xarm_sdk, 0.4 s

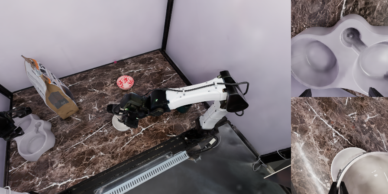R 187 -28 159, 34 54 -77, 85 -53 0, 7. L 382 457 116, 21 0 -98, -88 -43 -19, 79. Camera -107 -3 779, 50 -24 -83, -42 -91 1
right.set_servo_cartesian([186.8, -28.5, 159.3, 179.9, -39.2, 58.0])
right.set_gripper_position(60)
left.set_servo_cartesian([381.8, 457.2, 116.0, -169.2, -5.0, -65.0])
left.set_gripper_position(717)

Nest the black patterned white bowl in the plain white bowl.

right.set_servo_cartesian([187.5, -10.7, 143.4, 177.8, -38.7, 58.7])
right.set_gripper_position(0)
left.set_servo_cartesian([381.7, 457.0, 116.0, -169.3, -5.1, -65.0])
left.set_gripper_position(715)
